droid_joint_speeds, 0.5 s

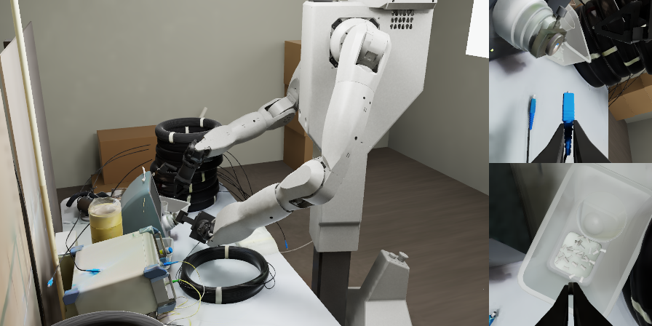R joints -20 -31 43 79 -78 -38 -46, 613 -209 132, 43 -5 -90, -10 -100 1, 4. L joints 23 30 -63 -62 77 12 39, 522 13 107, 30 -91 -27, -46 -39 79, 7. Torso joints -100. Base. Camera 445 1632 935, -6 -94 -34, -100 6 0

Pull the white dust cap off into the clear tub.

[-0.04, 0.07, -0.06, -0.12, -0.11, 0.01, -0.14, 1.00, -0.08, -0.02, 0.09, -0.07, 0.17, 0.05, -0.13, 1.00, 0.000, 0.000, 0.000, 0.000]
